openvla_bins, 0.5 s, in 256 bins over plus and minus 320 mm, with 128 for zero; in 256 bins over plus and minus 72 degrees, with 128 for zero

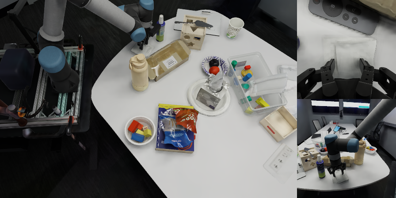R -29 -338 1390, -7 56 83, -52 69 -51, 51. Camera 1116, 0 -46 -89

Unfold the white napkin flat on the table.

128 129 129 128 128 128 153
